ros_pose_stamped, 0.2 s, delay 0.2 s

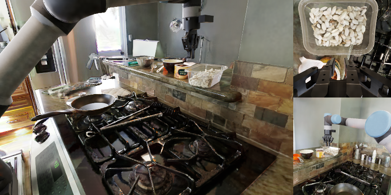R 802 10 293, 2 -5 -100, -97 -26 -1, 20. Camera 172 -536 392, 53 77 -35, 82 -57 -1
pose: {position: {x: 0.8016, y: 0.0104, z: 0.2931}, orientation: {x: 0.792, y: -0.610, z: 0.026, w: 0.014}}
gripper: {position: 0.0198}

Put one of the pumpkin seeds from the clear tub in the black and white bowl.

pose: {position: {x: 0.7851, y: -0.0494, z: 0.2927}, orientation: {x: 0.726, y: -0.688, z: -0.001, w: 0.003}}
